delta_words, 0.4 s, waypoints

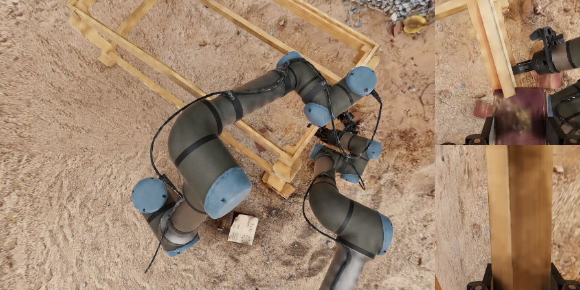R 441 1431 513, -57 64 52, 53 77 -36, 53. L 401 1065 453, 10 98 14, 59 6 -81, 56. Camera 1554, 0 96 29, 100 0 0

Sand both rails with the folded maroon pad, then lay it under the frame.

R right 0 close 41 L right 3 up 12 away 6 tipaway 0 close 41
